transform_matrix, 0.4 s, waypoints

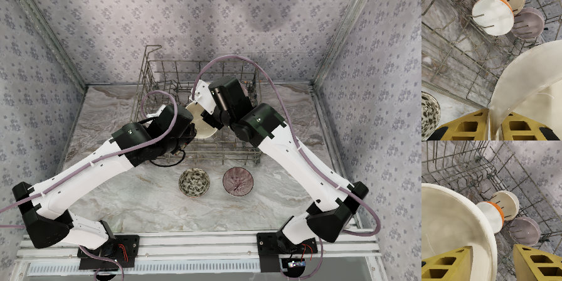R 338 -54 340, 73 34 -59, 65 -61 46, 34. L 282 16 280, 63 -32 -71, 38 -67 64, 6. Camera -119 -48 902, 51 0 -86, -2 -100 -1
right matrix: 0.202 0.649 0.734 0.338 0.720 -0.606 0.339 -0.054 0.665 0.460 -0.589 0.340; gripper: 0.034
left matrix: 0.677 0.380 0.631 0.282 0.671 -0.671 -0.316 0.016 0.303 0.637 -0.709 0.280; gripper: 0.006

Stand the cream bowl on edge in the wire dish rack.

right matrix: 0.203 0.651 0.731 0.339 0.721 -0.605 0.338 -0.054 0.662 0.459 -0.592 0.339; gripper: 0.030
left gripper: 0.000
